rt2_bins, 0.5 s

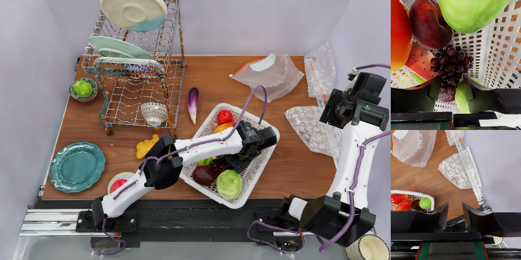R 260 -420 253, 58 -25 -77, -40 -91 0, 38. L 201 -117 56, 28 1 -96, -67 -71 -21, 55. Camera -171 13 954, 49 -1 -87, 0 -100 1

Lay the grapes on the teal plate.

0 128 128 128 128 128 128 144 128 128 127 126 127 128 254
